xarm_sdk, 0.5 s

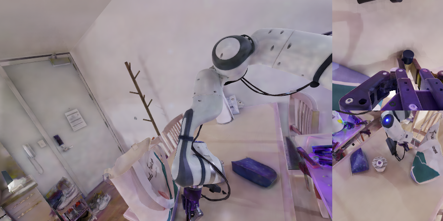R 579 211 19, 28 41 -87, -82 57 0, 15. Camera 224 536 613, 57 -79 -23, -79 -47 -39
arm.set_servo_cartesian([579.4, 211.1, 18.6, 179.7, 29.9, -125.0])
arm.set_gripper_position(150)

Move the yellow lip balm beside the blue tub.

arm.set_servo_cartesian([566.4, 128.3, 94.4, 179.8, 29.0, -130.8])
arm.set_gripper_position(1)
